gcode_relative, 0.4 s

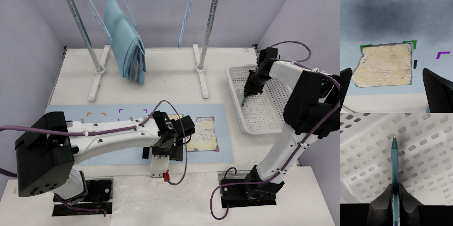R 430 -396 27, 33 -16 -93, -41 -91 1, 7. L 180 12 55, 3 0 -100, 6 100 1, 90. Camera -10 7 692, 44 -3 -90, -1 -100 3

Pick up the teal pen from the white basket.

T1 G91 G1 X-0.2 Y0.1 Z26.7 A-0.1 B-0.1 C0.0 S0.0
T2 G91 G1 X0.2 Y-0.4 Z0.1 A0.0 B0.0 C0.0 S91.2
